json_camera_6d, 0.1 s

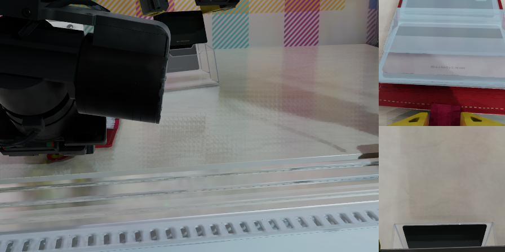R -16 -185 791, -35 30 89, 90 -14 41, 84. L -131 14 510, -9 33 94, 99 -3 11, 20. Camera 180, -1 -95 -30
{"right": {"position": [-0.016, -0.185, 0.791], "rotation": [-0.246, -0.944, 0.220, 0.903, -0.141, 0.406], "gripper": 0.084}, "left": {"position": [-0.131, 0.014, 0.510], "rotation": [-0.062, -0.942, 0.329, 0.994, -0.028, 0.108], "gripper": 0.020}}

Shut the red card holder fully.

{"right": {"position": [-0.018, -0.157, 0.798], "rotation": [-0.256, -0.938, 0.232, 0.903, -0.146, 0.404], "gripper": 0.081}, "left": {"position": [-0.131, 0.014, 0.510], "rotation": [-0.062, -0.942, 0.330, 0.994, -0.028, 0.108], "gripper": 0.014}}
